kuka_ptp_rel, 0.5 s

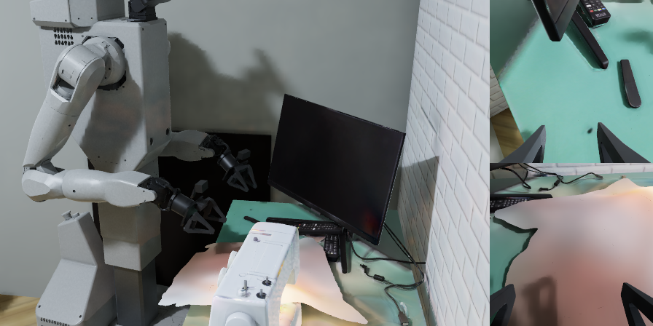R joints 30 -4 -3 125 -4 -26 0, 449 -253 119, 93 -2 -37, -1 -100 2, 89. L joints -31 4 -1 -125 -12 33 23, 412 153 76, 78 -31 -54, -39 -92 -4, 43. Camera 1042 -1661 871, -32 88 -34, 94 34 0

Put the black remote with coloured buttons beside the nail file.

L: PTP_REL {A1 0.19, A2 0.82, A3 -0.19, A4 0.05, A5 1.06, A6 0.25, A7 -0.72}
L: GRIP(43.7)
